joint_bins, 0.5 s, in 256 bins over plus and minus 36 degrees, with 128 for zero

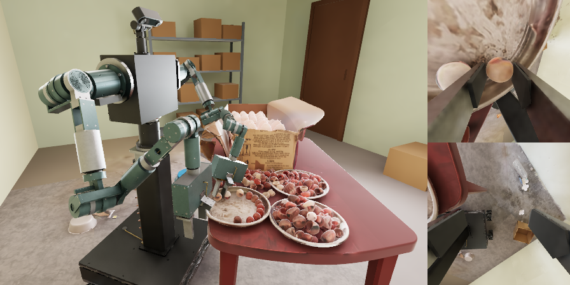R joints -70 72 100 -113 16 132 -3, 438 -429 138, 4 -4 -100, -1 -100 4, 80. L joints -128 -114 153 -54 -46 81 -19, 396 -109 35, -25 -34 -91, -62 -66 42, 32. Camera 672 -925 578, -32 88 -34, 94 34 0

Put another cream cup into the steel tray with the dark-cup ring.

128 128 128 128 128 128 128 255 128 128 129 129 127 127 127 143
